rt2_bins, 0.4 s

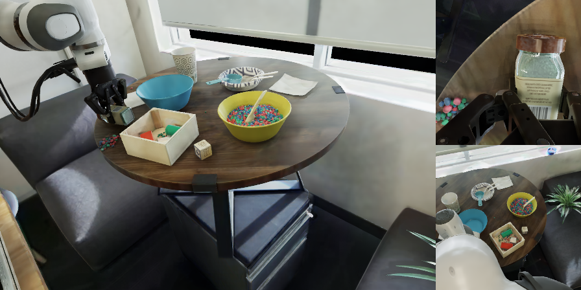R 460 131 21, 0 0 -100, 92 38 0, 42. Camera 235 -583 379, 52 62 -60, 71 -70 -10

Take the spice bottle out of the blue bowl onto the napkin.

0 128 128 128 128 127 128 94
